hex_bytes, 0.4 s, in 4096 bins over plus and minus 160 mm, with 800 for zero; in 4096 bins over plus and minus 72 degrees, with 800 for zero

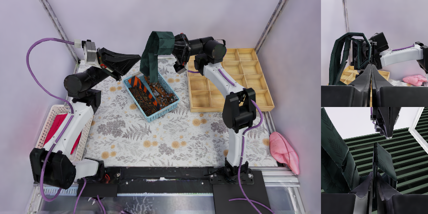R 5 476 519, -95 -8 -31, 31 6 -95, 4. L -91 464 455, 85 -46 27, 31 2 -95, 0. Camera 960, -2 87 50, 100 2 0

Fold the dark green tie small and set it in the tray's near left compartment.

75B8018177F17F877EFFF80C80D8027F8805805FFF
